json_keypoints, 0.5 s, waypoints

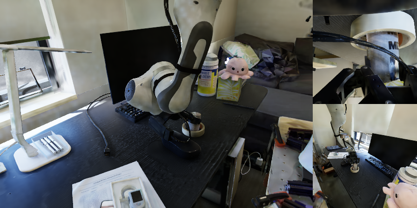R 434 -69 56, -34 -73 -59, 91 -42 0, 41. Camera 161 620 483, 50 -75 -43, -84 -53 -5
{"arm": {"points": [475.5, 18.3, 126.8, 406.7, -56.5, 56.0, 462.1, -82.3, 55.8]}}

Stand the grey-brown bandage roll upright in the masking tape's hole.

{"arm": {"points": [474.3, 17.6, 126.5, 391.6, -50.7, 55.8, 474.9, -89.7, 55.8]}}
